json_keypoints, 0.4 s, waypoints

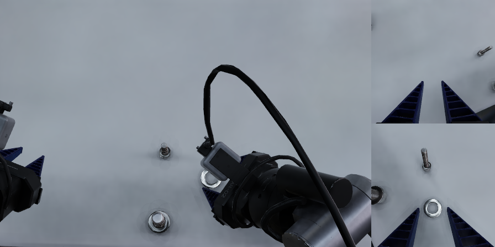R 308 -40 25, 35 52 -78, 83 -56 0, 51. L 314 240 128, 60 -22 -77, -34 -94 0, 34. Camera 144 6 893, 28 1 -96, 3 -100 0
{"right": {"points": [265.6, -102.4, 117.7, 278.2, -19.6, 24.7, 337.3, -59.5, 24.5]}, "left": {"points": [242.1, 266.1, 221.0, 304.5, 214.5, 128.4, 323.0, 265.5, 128.3]}}

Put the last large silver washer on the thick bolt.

{"right": {"points": [265.4, -100.8, 105.0, 277.4, -17.6, 12.1, 337.4, -58.1, 11.7]}, "left": {"points": [242.1, 266.2, 220.9, 304.5, 214.5, 128.3, 323.0, 265.6, 128.1]}}
